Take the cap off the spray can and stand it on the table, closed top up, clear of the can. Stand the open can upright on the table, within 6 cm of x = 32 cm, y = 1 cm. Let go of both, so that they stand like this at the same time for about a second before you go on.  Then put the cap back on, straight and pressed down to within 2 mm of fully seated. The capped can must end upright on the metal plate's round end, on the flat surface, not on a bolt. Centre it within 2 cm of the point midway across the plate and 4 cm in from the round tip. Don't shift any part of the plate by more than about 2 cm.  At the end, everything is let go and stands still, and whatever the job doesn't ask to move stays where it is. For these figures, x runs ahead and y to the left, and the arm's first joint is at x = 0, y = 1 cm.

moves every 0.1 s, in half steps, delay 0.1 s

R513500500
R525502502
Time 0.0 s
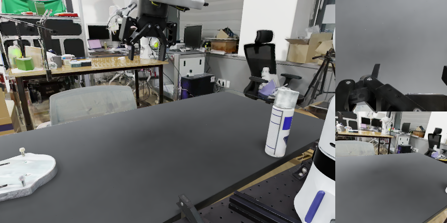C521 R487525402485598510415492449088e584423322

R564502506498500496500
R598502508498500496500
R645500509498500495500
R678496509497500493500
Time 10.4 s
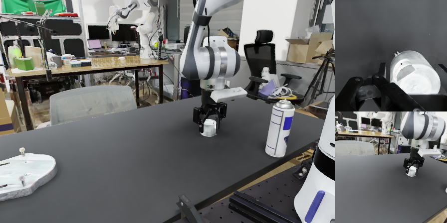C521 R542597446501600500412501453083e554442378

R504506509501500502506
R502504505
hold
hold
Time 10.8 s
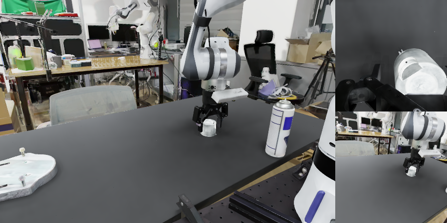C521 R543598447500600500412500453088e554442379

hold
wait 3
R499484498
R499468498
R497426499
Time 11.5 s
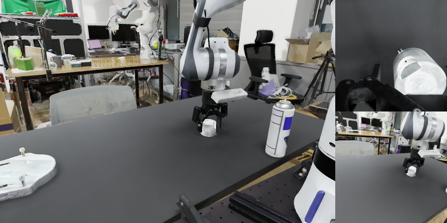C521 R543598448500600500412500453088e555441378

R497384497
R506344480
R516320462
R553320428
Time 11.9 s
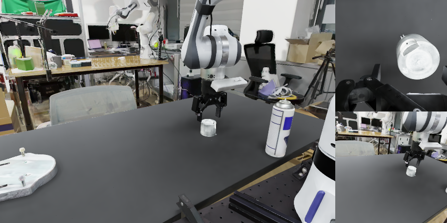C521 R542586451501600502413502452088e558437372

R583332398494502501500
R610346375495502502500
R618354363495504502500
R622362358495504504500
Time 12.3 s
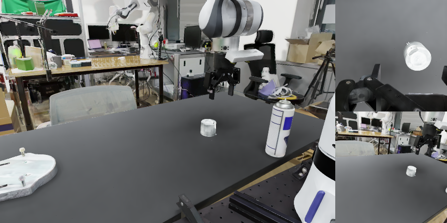C521 R554562445502600501413502451088e576426353

R624366358498504505500
R629386358
R629406358
R617456367
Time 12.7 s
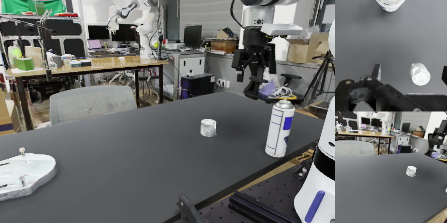C521 R573544429501600499412501453088e597424327

R605498377
R575528404
R552540426
R526530451
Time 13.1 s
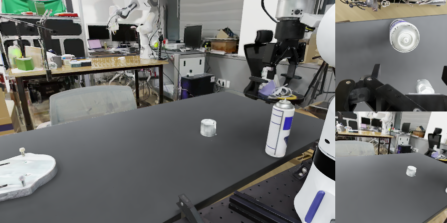C521 R589542414499600500411499454088e606430305

R513520470
R505512482
R506508489
R506506489
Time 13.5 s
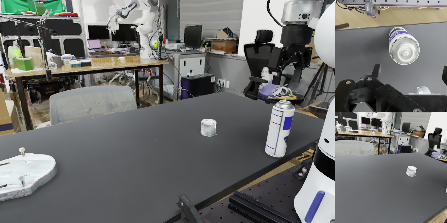C521 R590544412499600500411499454088e607432302

R507506490
R504506489
R501504493
R500502496
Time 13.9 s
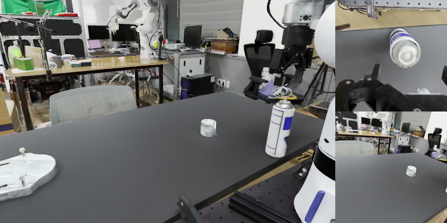C521 R591545410500600500412500452088e607432301

hold
hold
hold
hold
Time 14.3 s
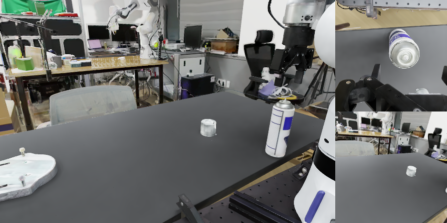C521 R591544410499600500412500452088e608433300

hold
R502516504
R501532506
R502568505
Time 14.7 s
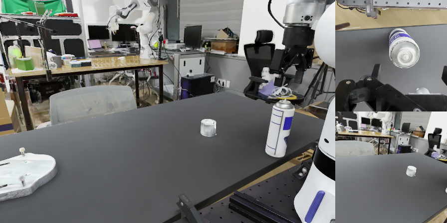C521 R591545410499600501412500453088e608433301

R502600505
R504610505
R506610504494498496500
R507588506493498494500
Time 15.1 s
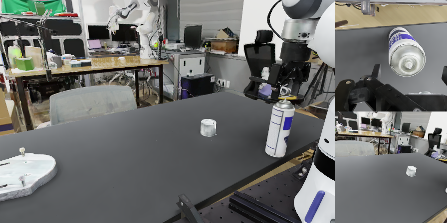C521 R590556411498600503411499454088e606429308

R508568507493496494500
R506544508496496495460
R506526508497496497460
R505514506497496497460
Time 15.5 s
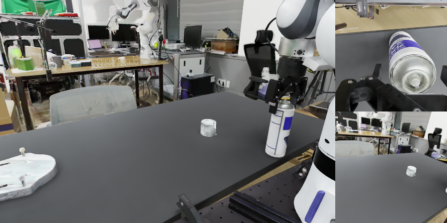C521 R591566411499600501411500454076e602425320

R503506507497496499460
R502504508497496499460
R502504508497496499460
R502494505497496499460e512502501
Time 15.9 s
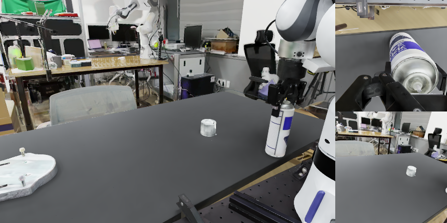C521 R591566411499600501412500453059e602425322

R503484501497498499460e517506484
R503474497
R504462494
R502464495
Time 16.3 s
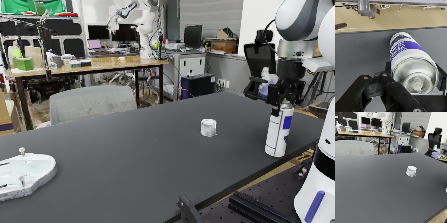C521 R591566411499600500412500452059e603425322

R501466497
R498474496
R500478496
R502482495
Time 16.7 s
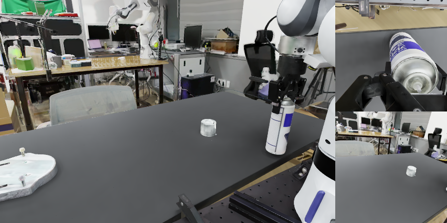C521 R591564411499600500412499452059e604426319

R502484495
R501484497
R502488499
R503492501
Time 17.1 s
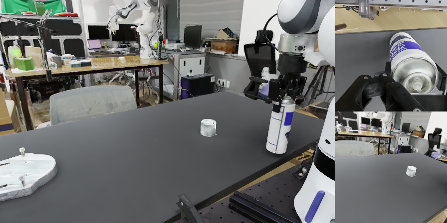C521 R591562410499600500412499452059e605427317

R504498500
R504500500
R504502498
hold
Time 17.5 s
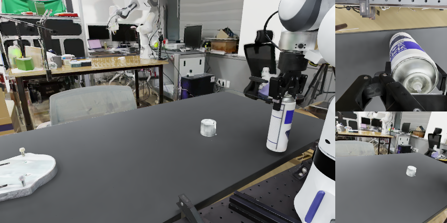C521 R591561411499600500412500453059e605427316

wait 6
R486504498
R472504495
R434504491
R400504484
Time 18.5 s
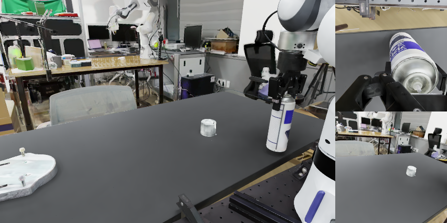C521 R589561410501600500412501452059e605427316

R354504479
R322504476
R308504474
R306504474
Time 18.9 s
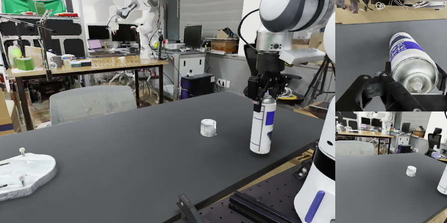C521 R568561407502600500412502452059e603426320

R333510477
R359512485
R403520496
R436528505
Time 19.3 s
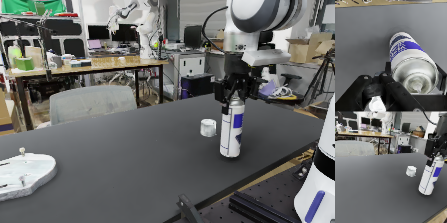C521 R547562402501600500413501451059e600424326

R462534509
R476536509
R482528508
R483518510
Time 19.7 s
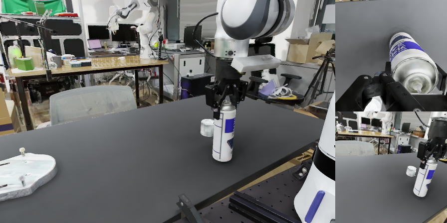C521 R544566402501600500413501452059e595423331

R489510509502502504529
R497506508500502504529
R498506505500502504529
R498506505500502504522
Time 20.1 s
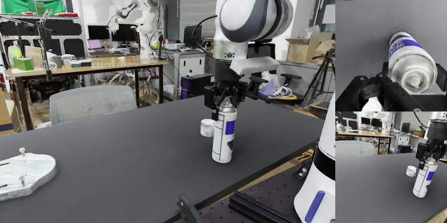C521 R544566403501600500412501452074e594423332

R496506506499502503514
R496506506499502503505
R496506506
R495506504
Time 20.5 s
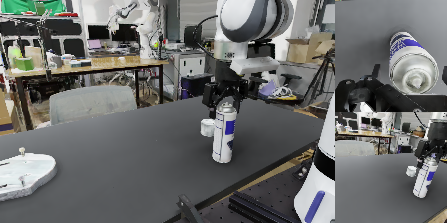C521 R544566403501600500412501452088e594423332

R495506502
R494506501
R496504500
hold
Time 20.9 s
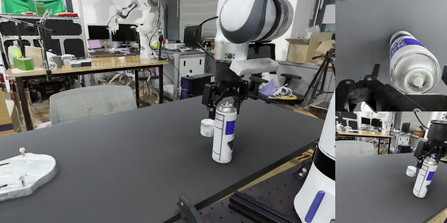C521 R544567404500600500412500453088e593423333

hold
hold
hold
hold
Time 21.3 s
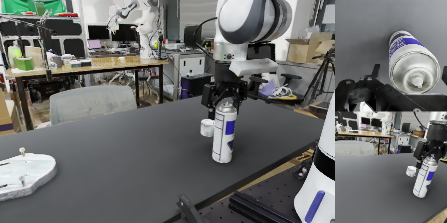C521 R544567404500600500412500453088e592423334

R497490508
R492484517
R477478546
R466478570
R471494601
R481512621498500495500
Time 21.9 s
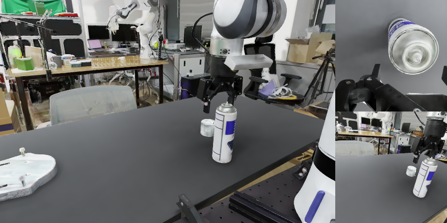C521 R540564411497600502412498453088e590423337

R503540642497498493500
R517558657496498491500
R523566652498498490500
R523566646498498492500
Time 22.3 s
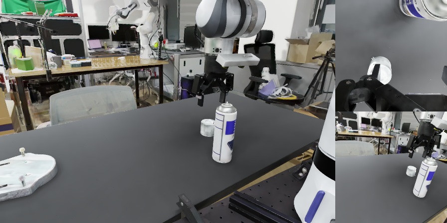C521 R540567432496600500412497453088e576425350

R518556611498498492500
R513542582499498494500
R508526547
R502514523
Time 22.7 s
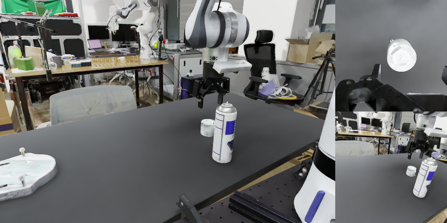C521 R542574446500600501412500452088e563429361

R499504507
hold
hold
hold
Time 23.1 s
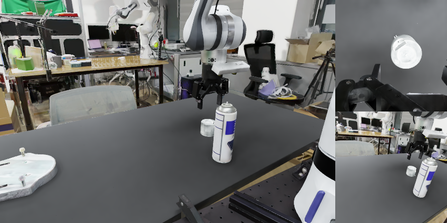C521 R542575448501600501412501452088e561431363

hold
hold
R501512497
R498526496
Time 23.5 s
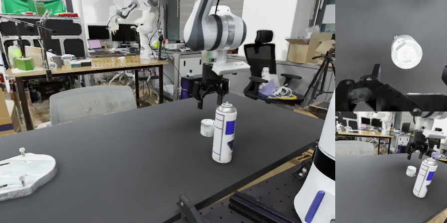C521 R542575448500600501412500452088e561431364

R499558498
R500588500
R502610505
R505622511
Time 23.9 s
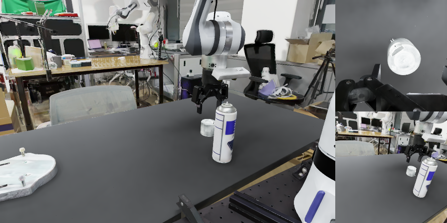C521 R541583446498600499412498452088e559434368

R504606514
R505586515
R503554516
R502528514
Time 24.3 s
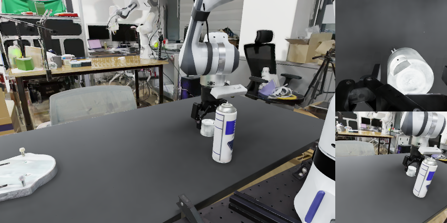C521 R541597446499600498412499452088e553441376

R502510514
R501502513
R502500510
R503500507
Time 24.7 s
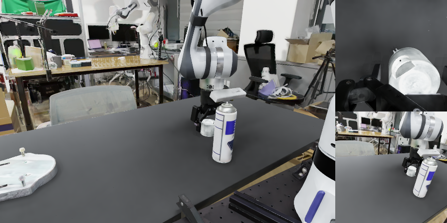C521 R541598447499600499412499452088e552443378

R502502504
hold
hold
hold
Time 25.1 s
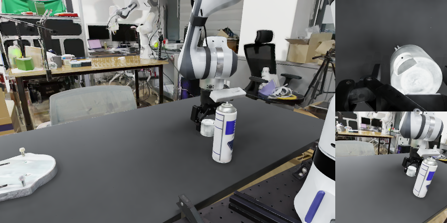C521 R541598448500600500412500452088e552443378

hold
hold
hold
hold
R501498497500500500460
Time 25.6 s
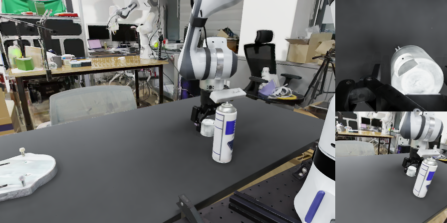C521 R542598448500600500412500452088e552443378

R501498497500500500460
R501498497500500500460
R501498497500500500460
R501496497500500500460
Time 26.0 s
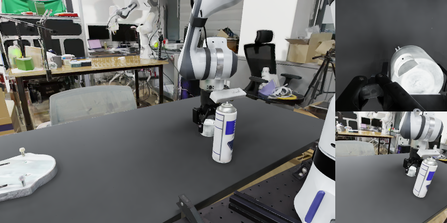C521 R542598448500600500412500452063e552443378

R499496498500500500460
R499482498500500500460
R501468497500500500460
R500428496
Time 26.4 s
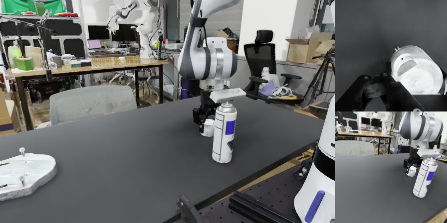C521 R541598448500600500412500452058e552442377

R503388492
R503344468
R503314444
R505304410495504502490
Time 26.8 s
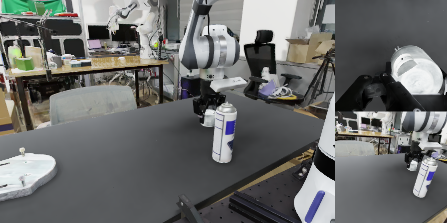C521 R541582449502600502413503451058e559435367

R509306384495504502490
R513316364495504504490
R516324356495506504490
R521360343497506503490
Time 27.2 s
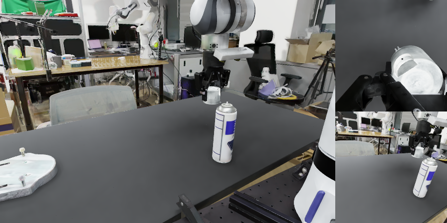C521 R541560437501600501413502451058e577425350

R523392333
R528446340
R534486353
R534512392504506498490
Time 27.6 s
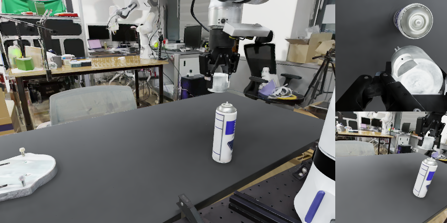C521 R540546415499600498413498451058e600424330

R533522428505506496490
R529514467505506496490
R523504494506506495490
R519496509506506495490
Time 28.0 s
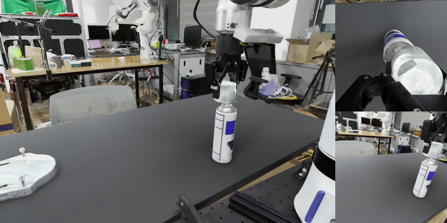C521 R542550401498600497413497450058e608427321

R519492513506506495490
R518492516506506495490
R518492516506506495490
R515492513505506496490
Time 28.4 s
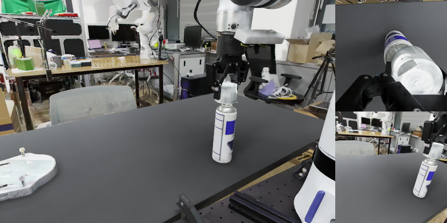C521 R543550401499600498413498451058e609427320

R510494508
R506496504
hold
hold
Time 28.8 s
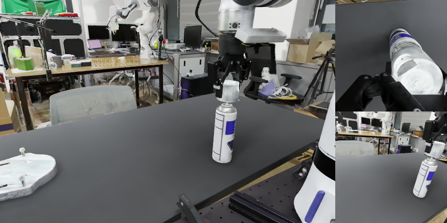C521 R545549403500600500412500453058e609427319

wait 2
R498510496
R498520496
R498528496
R497534499
R495538504
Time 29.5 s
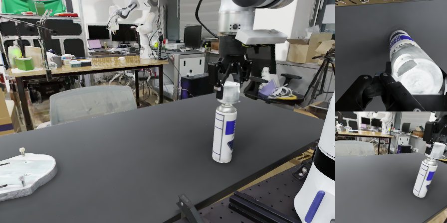C521 R545551402500600500412500453058e608427319

R496538506
R496540506
R497540508
R497538508
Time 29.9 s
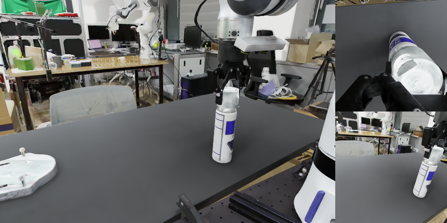C521 R545554402501600500412500453058e606426321

R497536508
R497528508
R500524504
R499520503
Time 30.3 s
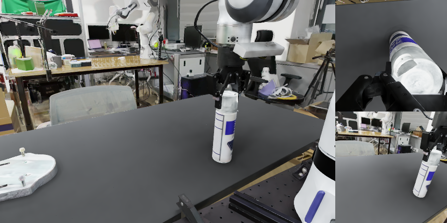C521 R545557402500600500412500453058e604425324

R499516503
R499516503
R499516503
R498514501
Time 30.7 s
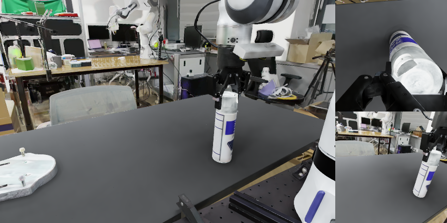C521 R545558403500600500412500453058e603425324

R497512499
R496506502
R497506499
R497506499
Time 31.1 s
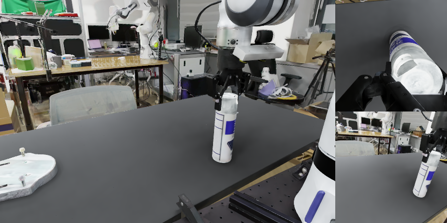C521 R545558403500600500411500454058e603425325

R497506499
R497506499
R497506499
R497506499
R497506499
R497506499
R497506499
R497496499
R497486499
R497462499
R499438498
R497426499
R494418501
R494430501
R495444498
